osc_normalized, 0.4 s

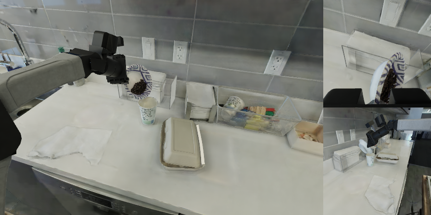R 581 -49 219, 85 9 -51, 22 -96 18, 9. Camera 53 -374 564, 75 24 -62, 32 -95 2

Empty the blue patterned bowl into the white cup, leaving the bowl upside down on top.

[-0.040, -0.083, -0.031, 0.209, -0.048, 0.001, 0.83]
